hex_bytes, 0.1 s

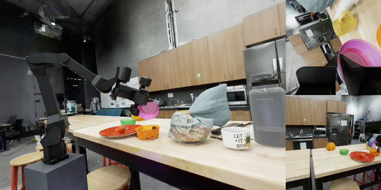R 45 7 693, 79 30 53, -44 88 16, 3. Camera 191, 0 -3 100, 99 11 0

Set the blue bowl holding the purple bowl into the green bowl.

7ED8008087ED8017E6FFF
